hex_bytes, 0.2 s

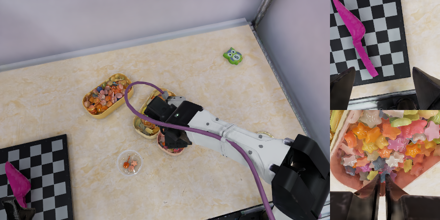R 44 698 159, 1 98 19, 100 -2 7, 7. L -350 544 -39, -5 78 62, 100 -1 8, 85. Camera 740, 1 93 37, 100 -1 0

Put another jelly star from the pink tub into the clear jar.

82D7F475681080E7EAE9A800800800800800800003
